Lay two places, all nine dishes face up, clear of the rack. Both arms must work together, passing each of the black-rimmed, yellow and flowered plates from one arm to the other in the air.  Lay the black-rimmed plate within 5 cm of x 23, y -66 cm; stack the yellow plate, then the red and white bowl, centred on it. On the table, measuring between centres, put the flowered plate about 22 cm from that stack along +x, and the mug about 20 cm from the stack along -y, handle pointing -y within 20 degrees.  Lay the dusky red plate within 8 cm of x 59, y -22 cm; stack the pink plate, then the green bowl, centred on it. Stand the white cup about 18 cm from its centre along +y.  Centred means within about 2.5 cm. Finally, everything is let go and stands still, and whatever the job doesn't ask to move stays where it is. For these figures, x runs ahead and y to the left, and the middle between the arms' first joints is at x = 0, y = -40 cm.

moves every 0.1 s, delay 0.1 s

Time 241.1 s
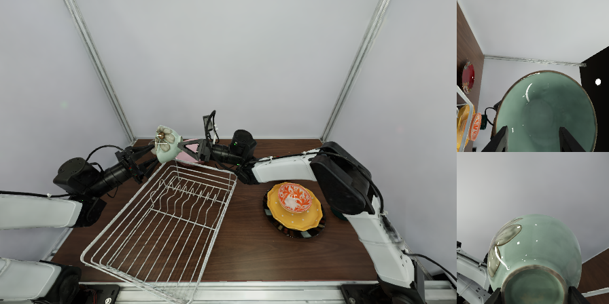C538 R459577359403475504488562578053 L443580357573483566478402499044

R507487512502502504490 L501507495
R507486511502502503490 L501508495
R507487512502503503490 L501509495
R507488512501503503490 L501508495
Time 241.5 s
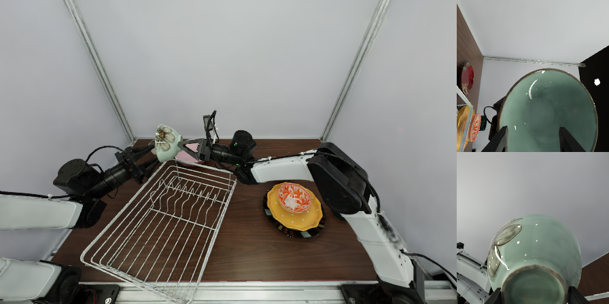C538 R459576360404473504486561578053 L443581357573483567478403499044

R506490511501503502490 L501505497
R504493508 L501502498
R501497504
hold
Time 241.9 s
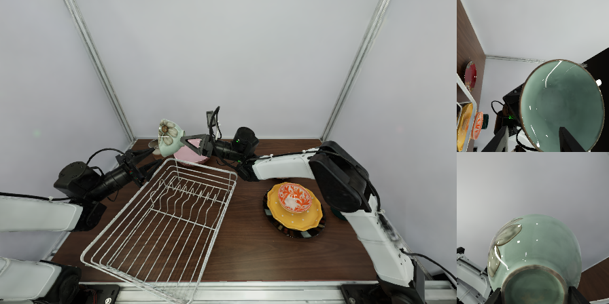C538 R461574363404471505487560579053 L443582356573483566478402500044

hold
hold
hold
hold
hold
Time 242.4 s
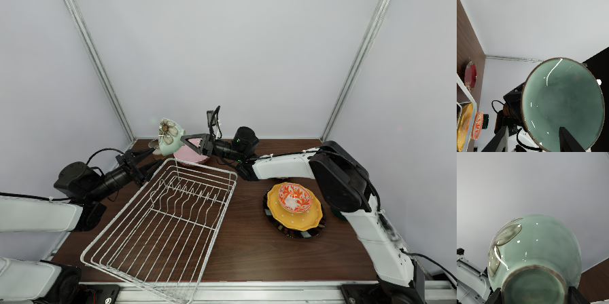C538 R461573363404471506487560579053 L443582356573483566478402499044

hold
hold
hold
L503505503501500498500
L507511505501500496500
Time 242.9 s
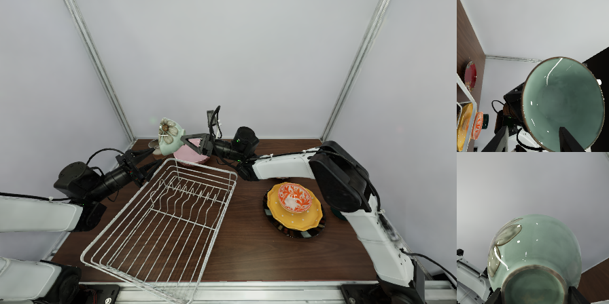C538 R461573363404471506487560579053 L443582356573483566478402499044

L510509507501500496500
L509500507502500497500
L510484509504500497500
L511480513505499497500
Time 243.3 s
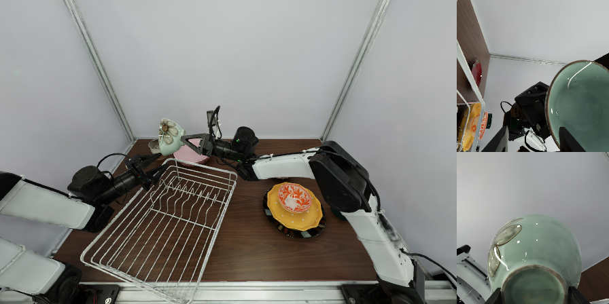C538 R461574364404472507488560579053 L446588358573485566477403502044

L512482515504499497500
L511489515
L508492514
L507490513
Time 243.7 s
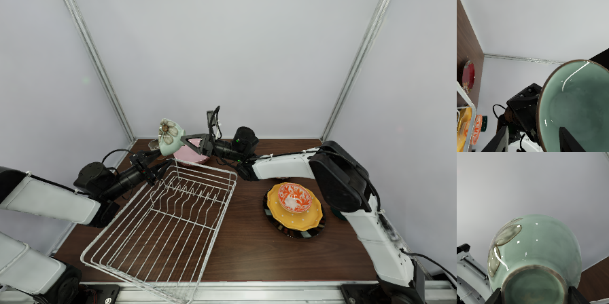C538 R461574364404472507488560579053 L450585360573482566476403500044

L506490512
L506491511
L507494511
L508494512
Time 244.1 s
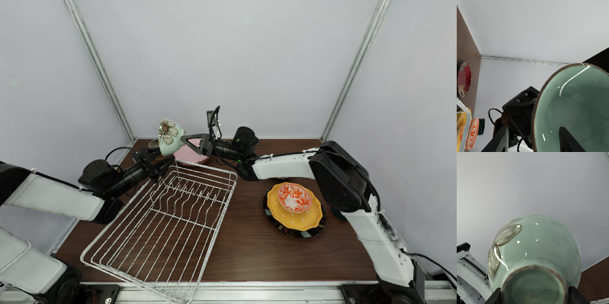C538 R461574364404472507488560579053 L452584362572480566475403498044

L506495511
L504496509499500500469
L502497507499500500469
L502496506500500500480
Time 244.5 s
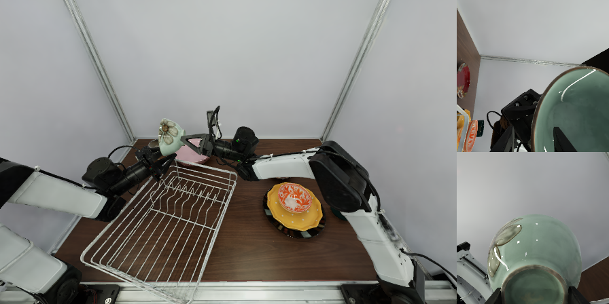C538 R461574364404472507488561578053 L453583364572480566475403498024

R501497499 L502497505
R501498499 L502497505
R501498499 L502498504
R501498499 L502498502500501500486
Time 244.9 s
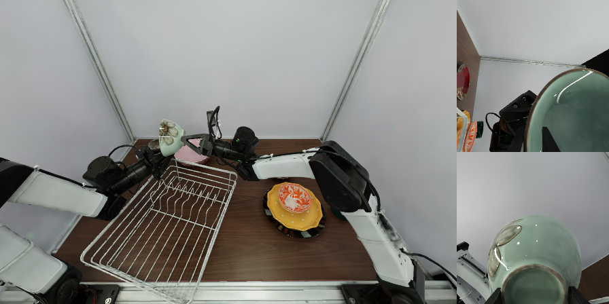C538 R461574364404472507488561578053 L453583365572480566475403499014

R501498499 L501498500500501500486
L499496501502499500490
R500500502497500500490 L497494501504498501494
R500500502497500500490 L497494501504498501494
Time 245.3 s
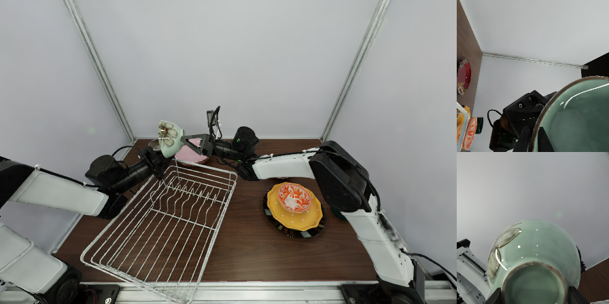C538 R461573363404471506487558581053 L454584365574482565474403503007

R500501501497500500490 L497494501504498501494
L497495501504498501494
L498495501504498501494
R500501501497500500490 L498495500504498501494
L498495500504498501494
L498495500503498501494
L498496500503498501494
L498496500503498501494
R500502502497500500490 L498496500503499501494
R500502502497500500490 L498497501503499501494
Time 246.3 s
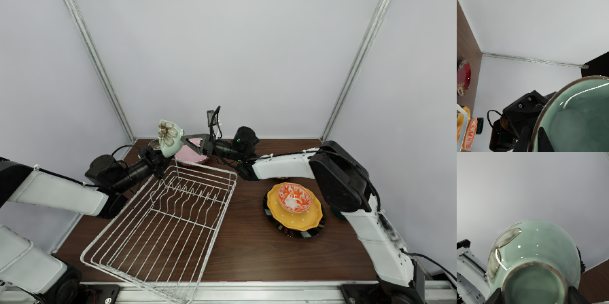C538 R461573363405471505487557581053 L454583365574482565474403502007

R500502502497500499490 L498497501
R499502501497500499490 L498497501
R499502501497500499490 L498497501
R499502501497500499490 L498497501
R500502502497500499490 L498497501
R500502502497500499490 L498497501
R500502502 L498497501
R499502501 L498498500
R499502501 L498498500
R500502501 L498497500
R500502502497500500527 L498498500
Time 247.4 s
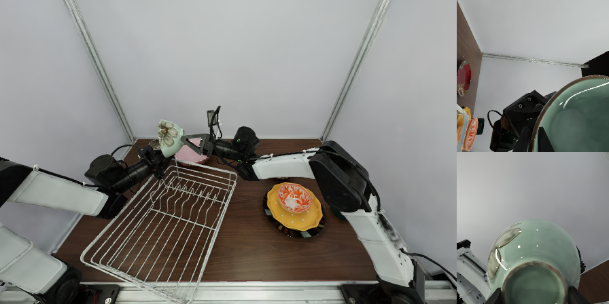C538 R461573363405471505487558581053 L454583365574482565475403501007

R500502501498500499527 L499498500
R499502501499500499525 L499498500
R499502495510500498500 L508500495493505494494
R499500493515500499500 L512502492490508491494
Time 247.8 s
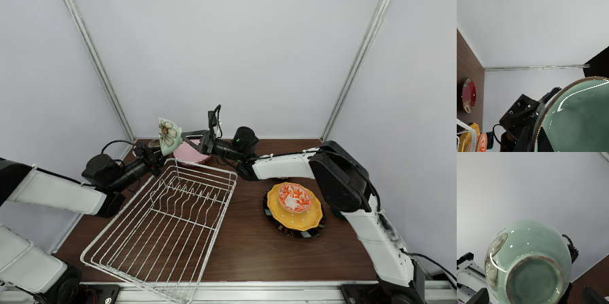C538 R461574365405471510487570570078 L450582367569480569483402489006

R500499492517500499500 L512502493489508491494
R500499493517500499500 L509502494489507491494
R510502494516501499500 L505503496489506492494
R519504495514502499500 L503503498490505493494
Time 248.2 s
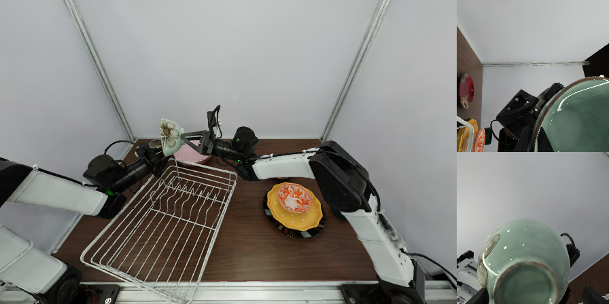C538 R461574364404472508486569571078 L453582365572480567481402491006

R532507498509504496500 L501503499492503494494
R542508502506506493500 L501502500493502495494
R545502508502509489500 L500502500495501497494
R541498511499510485500 L500502500496501498494
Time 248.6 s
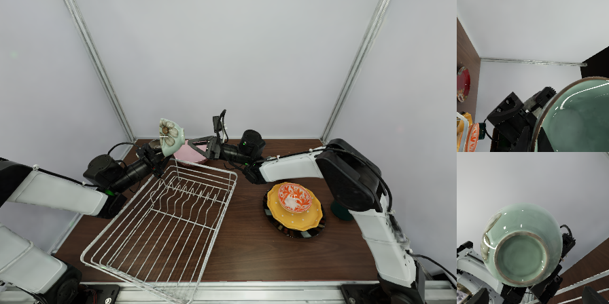C538 R468578363403477509490571570078 L453582365572480566476403496006

R535504509496511481500 L502508514496498505494
R530516508493511478500 L504514528496495512494
R531531509490512476500 L505519540495493519494
R534542511489512474500 L505525547495491525494
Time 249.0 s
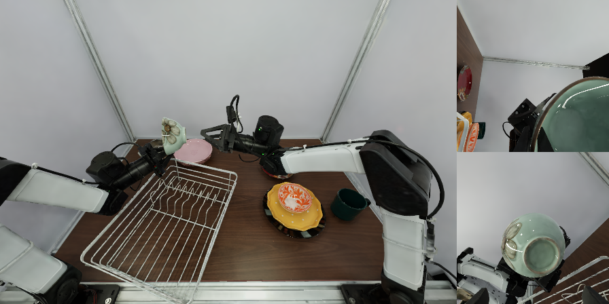C538 R480571364402490518504576564078 L455582370573484567480402499006

R539548511488513473500 L502536547492491529494
R542547509489513472500 L500544545490491532494
R546546506489512473500 L498548540489492533494
R548545504490512473500 L495547536489493534494
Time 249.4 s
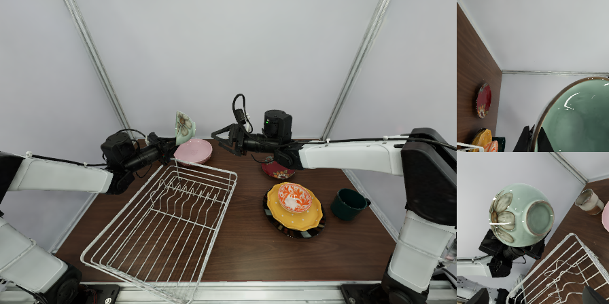C538 R489577366404510527523582552078 L457584381570500571499400502006

R551547503490511473500 L493544531490495534494
R553549502489511472500 L492541528490497534494
R540543500493507477500 L492534519492498526494
R542543498493507477500 L491533517492499526494
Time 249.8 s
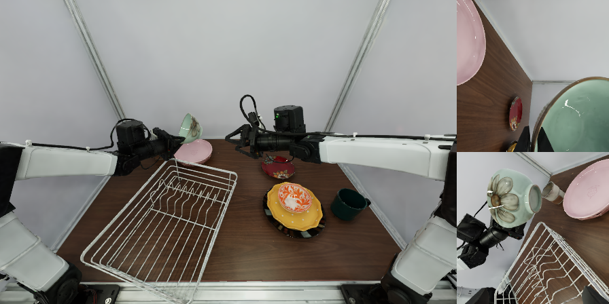C538 R503583367413534536546581535078 L456592391562526574528404511006

R544542497493506477500 L489532516493500526494
R539538497494505480500 L491527515494500522494
R544535497494506479500 L489524518495501523494
R547535495493506479500 L487525519494501525494
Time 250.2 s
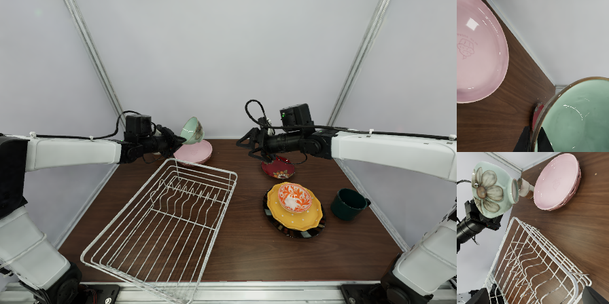C538 R512588367420546539558578525078 L455597395556540572543411516006

R541533494494504480500 L488522518495501522494
R546532494494504479500 L487524520495500523494
R548531492493504479500 L484527520495500524494
R543528492494503480500 L485525519495500522494
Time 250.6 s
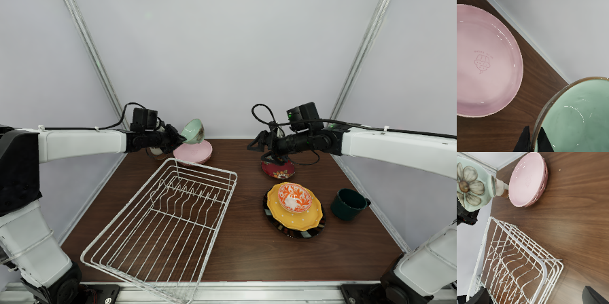C538 R523593366430559540569571514078 L453600401548551571558420519006

R547525491493503480500 L483526523495500524494
R548523490493503480500 L482527523495500525494
R544520491494502481500 L483524522496500522494
R545516490494502481500 L481527523495499523494
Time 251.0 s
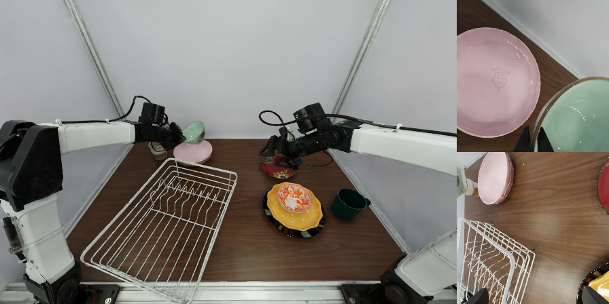C538 R535598364442572539578562501078 L451604409537561570571433521006

R542512488494501482500 L480528520495499522494
R541511488494500483500 L480526521495499521494
R533510489495499485500 L482523515496499517494
R529510490495497487500 L483521511496500516494
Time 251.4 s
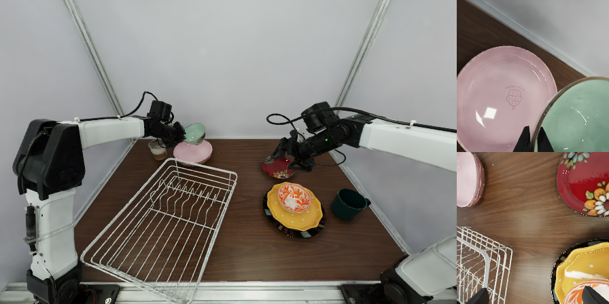C538 R546600362454580537584553491078 L448609415526568569581446523006

R524510489496496488500 L485519509496500514494
R524509490496496489500 L485517510497500513494
R522508491497496489500 L486517509497500512494
R519506492498495490500 L486517507497500511494
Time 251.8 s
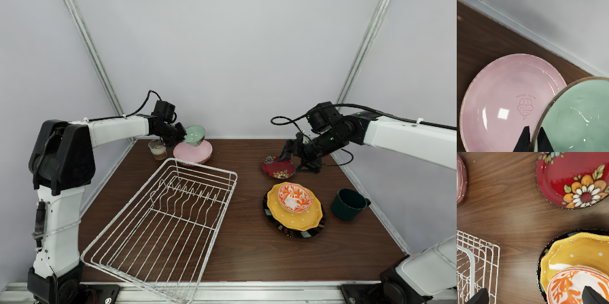C538 R552601360460585533587547485078 L446612419518571568586455524006

R517506494498495491500 L487516507497500510494
R517505494498495491500 L488515507497500510494
R517505494498495491500 L488514507497500510494
R515506495499495492500 L488513506497500509494
